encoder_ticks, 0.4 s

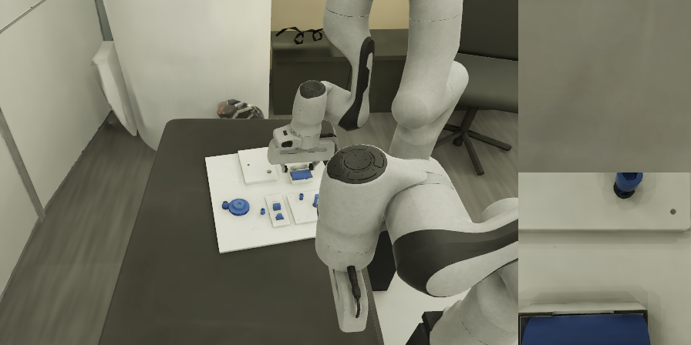R joints -47 16 19 -162 -75 178 -7, 308 -299 55, 6 3 -100, 99 14 7, 73. L joints -1 -37 -1 -160 1 119 44, 318 245 304, -6 3 -100, -1 -100 -3, 77. Camera 469 584 919, -3 -71 -71, -100 4 0
1513,2226,2262,200,1195,4075,1966,73,2039,1625,2039,232,2058,3401,2549,77

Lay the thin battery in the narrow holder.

1134,2133,2602,147,1658,4017,1443,73,2039,1625,2039,232,2058,3401,2549,77
